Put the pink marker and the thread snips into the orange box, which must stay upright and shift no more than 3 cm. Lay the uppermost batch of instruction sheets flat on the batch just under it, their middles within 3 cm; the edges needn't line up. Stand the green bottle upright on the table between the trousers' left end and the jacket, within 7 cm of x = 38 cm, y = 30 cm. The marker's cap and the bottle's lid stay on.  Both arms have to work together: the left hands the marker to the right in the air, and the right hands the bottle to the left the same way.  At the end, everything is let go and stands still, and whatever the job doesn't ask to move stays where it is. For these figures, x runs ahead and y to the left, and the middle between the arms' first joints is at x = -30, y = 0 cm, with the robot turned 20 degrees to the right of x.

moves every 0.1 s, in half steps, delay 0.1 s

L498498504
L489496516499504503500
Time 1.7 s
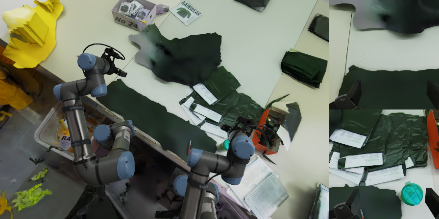C570 R592722305525587542584502445088 L435725400524588540585501447088

L477490535500508507500
L465486557500514512500
L450484576500516514500
L436486594501520516500
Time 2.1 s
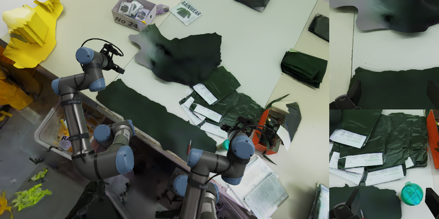C570 R592722305525587542584502445088 L431723407522590539581505442088

L422490610500524519500
L410496624498530520500
L397506637495532522500
L383518646495534522500
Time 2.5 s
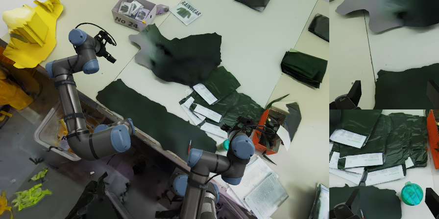C570 R592722305525587542584502445088 L416722427517592534570513429088

L372534650495536522500
L361548655495540522500
L349566655493542523500
L341582653490542522500
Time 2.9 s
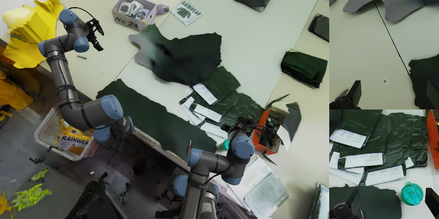C570 R592722305525587542584502445088 L393729455511595527548519414088

L336600645489544521500
L332618635487544517500
L331634622488544515500
L332646609488544515500
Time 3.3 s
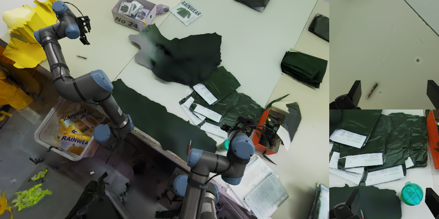C570 R592722305525587542584502445088 L363748481506598518520517403088

L339652590489544512500
L347658576487542510500
L358658560488538507500
L370656548490536506500
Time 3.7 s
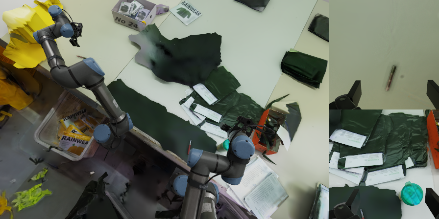C570 R592722305525587542584502445088 L334776497502600509492510401088

L384646532489532505500
L399634523490530504500
L416618512492524503500
L434596508494520501500
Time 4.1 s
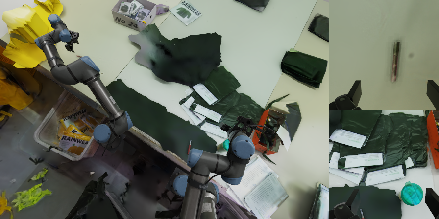C570 R592722305525587542584502445088 L313802503501600503471503404088

L453572503496514500500
L471544502496510500500
L486520500
L496504500
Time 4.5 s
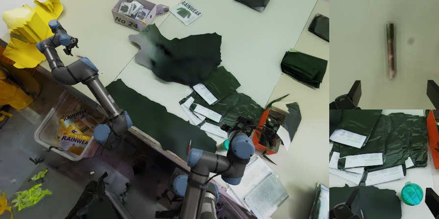C570 R592722305525587542584502445088 L306814504500600500463500407088

hold
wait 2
R492516505498498501500
R472560520493494504500
R441620534486486511500
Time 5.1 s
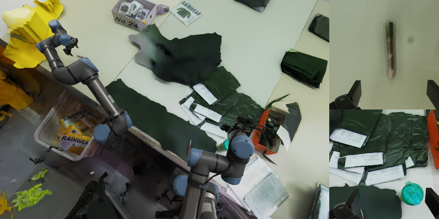C570 R591725306525588541584502446088 L305815504500600499462499407088

R410676537479480515500
R385718524471476518500
R371744500466474517500
R368750469463474516500
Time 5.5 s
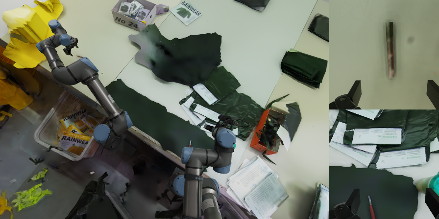C570 R578752311513593533589503455088 L305815504500600499462499407088

R378740439463474513500
R398714415466476509500
R424678408470480505500
R448634417475486501500
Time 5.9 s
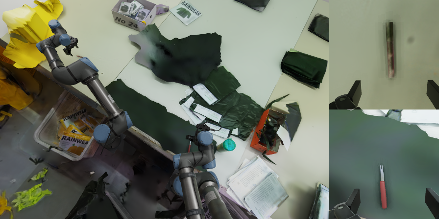C570 R555796302501599511595502469088 L305815504500600499462499407088

R471582445484492501500
R487536475493496500500
R496508493
hold
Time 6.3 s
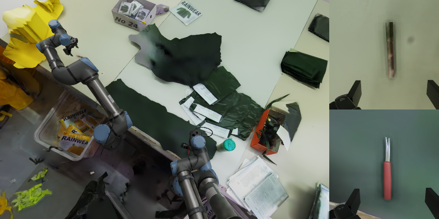C570 R548814291500600500597500476088 L305815504500600499462499407088

hold
hold
hold
R501510509500500500460 L500510500500498500460
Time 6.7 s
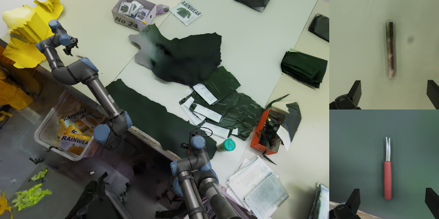C570 R548814290500600500597500476088 L305815504500600499462499407088

R499518517500500500460 L502522499500496500460
R500516514500500500460 L502518499500496500460
R499518510500500500460 L502518499500498500461
R499522510500498500471 L501520502500498500476
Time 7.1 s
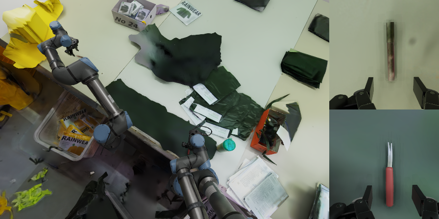C570 R548817293500600500597500476052 L305818504500600499464499407052

R500520507500498500481 L501518502500498500485
R500520504500500500491 L503518501500496500495
R500524504 L503520501
R500522504 L503518501
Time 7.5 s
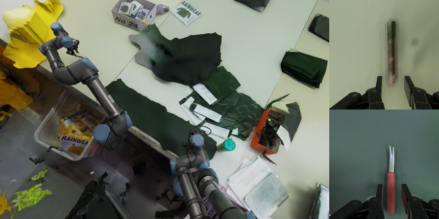C570 R548820294500600500597500476028 L305821504500600499466499406032

R501516502 L501518502
R500514500 L503520501
R500512500 L503518501
R500508500 L503514501
